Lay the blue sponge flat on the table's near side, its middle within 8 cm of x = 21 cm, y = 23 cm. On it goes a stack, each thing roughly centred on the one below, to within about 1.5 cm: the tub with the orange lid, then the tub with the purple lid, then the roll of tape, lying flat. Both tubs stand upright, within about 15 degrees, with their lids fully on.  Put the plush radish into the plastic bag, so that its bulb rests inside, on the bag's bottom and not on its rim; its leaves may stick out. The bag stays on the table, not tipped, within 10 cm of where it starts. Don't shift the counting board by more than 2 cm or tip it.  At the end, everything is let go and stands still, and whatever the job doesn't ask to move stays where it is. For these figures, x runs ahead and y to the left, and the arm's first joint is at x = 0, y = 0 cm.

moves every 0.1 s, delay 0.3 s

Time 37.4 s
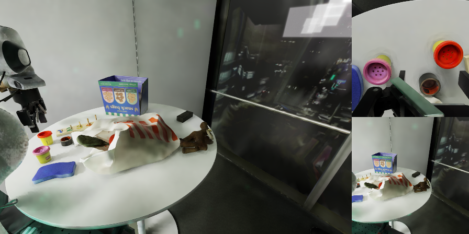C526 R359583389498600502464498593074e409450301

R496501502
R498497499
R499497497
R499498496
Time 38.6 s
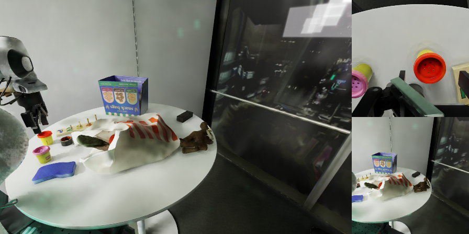C526 R355587393500600499463501593074e402454308

R499513500
R499527501
R500532501
R500534503
R500526504
R499517505
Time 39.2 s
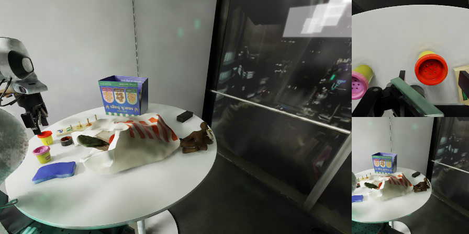C526 R355590392500600498463502593074e401455310

R499509505503500501500
R499505505503500501500
R499505505503500501500
R499505504
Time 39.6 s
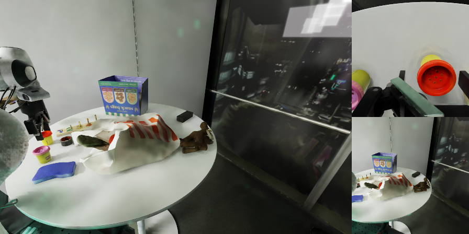C526 R355595392501600497463503593074e398457312

R500505503
R501505501
R501504500
R501502499
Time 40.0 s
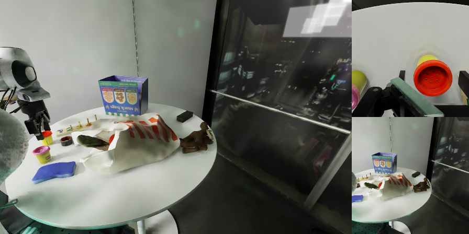C526 R355595393500600499463501593074e398457312

hold
hold
hold
hold
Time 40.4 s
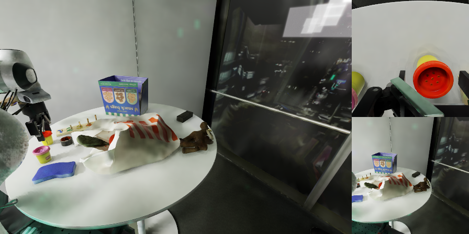C526 R355597393500600500463500593074e398457313

R500498500500500500460
R500498500500500500460
R500498500500500500460
R500499500500500500460
R500498500500500500460
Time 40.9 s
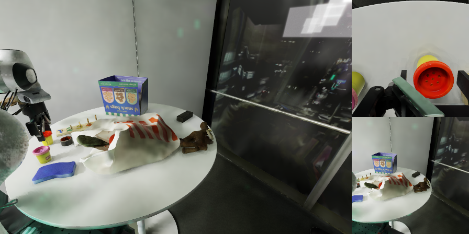C526 R355597393500600500463500593066e398457313

R500498500500500500460
R500489500500500500460
R500479499500500500460
R508459490
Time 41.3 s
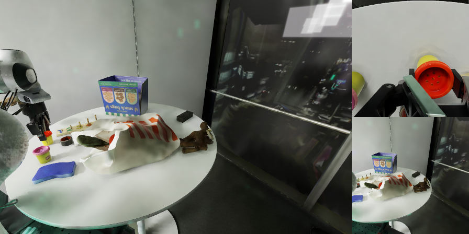C526 R355597393500600500463500593051e398457313

R518443480499498499490
R535440463499493499490
R549444448500489499490
R559456436500484499490
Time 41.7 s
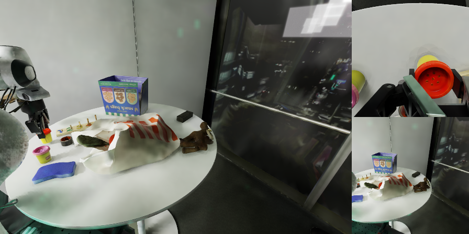C526 R355590393499600500463499593051e402455308

R564466429500481499490
R566475427500480499490
R566481427500480499490
R564493429500481500490
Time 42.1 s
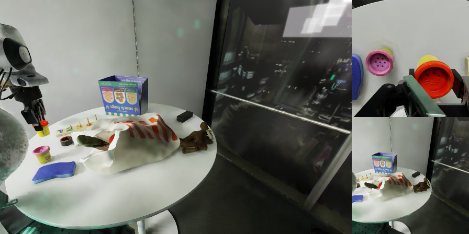C526 R368577380500600500451500587051e416448293

R563503431500482500490
R550521444501487501490
R537535458501491501490
R521535476502495501490
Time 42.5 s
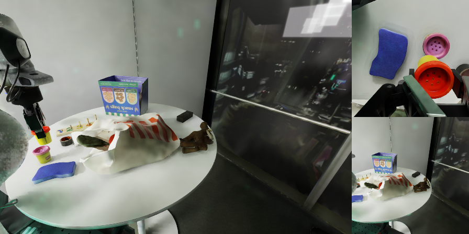C526 R383575364501600499436501577051e431446277

R511531490502497500490
R506518500
R505509506
R506504508
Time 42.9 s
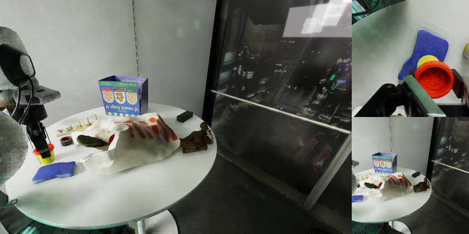C526 R394585350499600499429500571051e438448267

R506502508
R506501508
R505501507
R503500506
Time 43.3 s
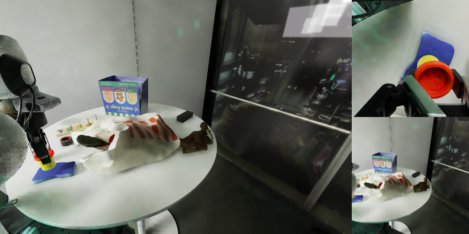C526 R394587349499600499429500570051e437448269

R502500504
R501499503
hold
hold
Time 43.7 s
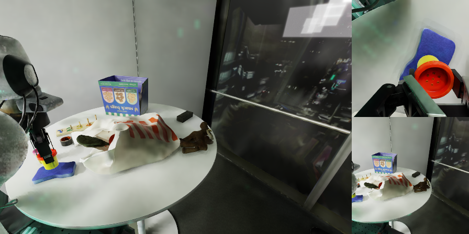C526 R395587350500600500429500570051e437448269

hold
hold
hold
R500506499
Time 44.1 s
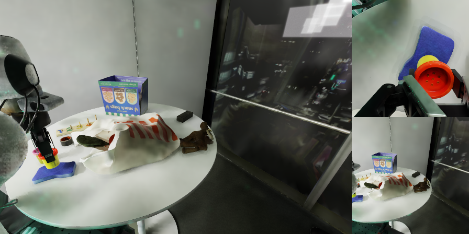C526 R395587351500600500429500570051e436448270

R500512500
R500517500
R500521500
R499519498
R499516498
R498510497
R498506497
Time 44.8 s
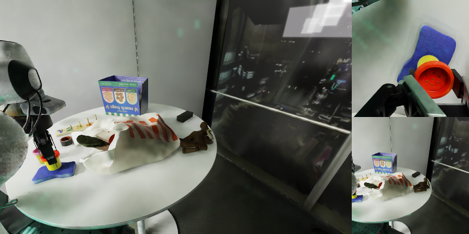C526 R395591352500600500429500571051e434447274

R498503497500500501524
R498501497500500501524
R498501497500500501524
R497501497500500501517
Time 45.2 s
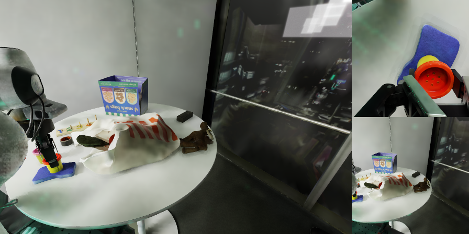C526 R396593352501600500429501571051e432446277

R497489497500499501508
R497477497
R486460505
R475445512
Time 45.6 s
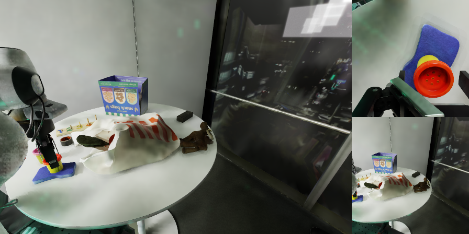C526 R396593352501600500429501571075e432447277

R457453524
R442467531
R441494529
R446516527496502498500
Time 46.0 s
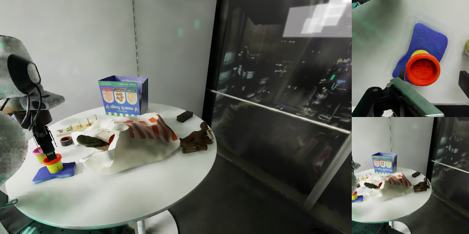C526 R391583357500600502428498569075e434447275

R463529518495502497500
R476532513496503497500
R486524507497503498500
R489513503498502499500
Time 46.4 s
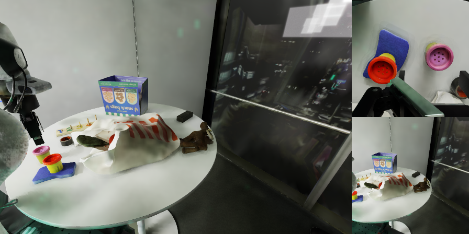C526 R377581364498600502427497569075e429446281

R490504500
R489499499
R489498498
R490498497
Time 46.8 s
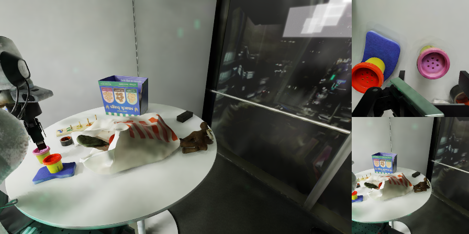C526 R376587367501600500428501569075e421447289

R491499497
R495500497
R498500498
hold
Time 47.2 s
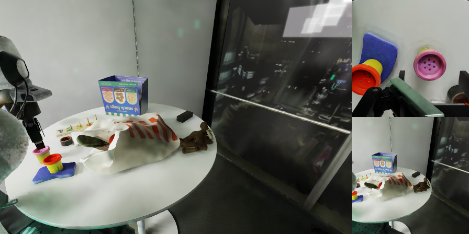C526 R374587366500600500428500570075e421447289

hold
hold
R502514499
R503527499
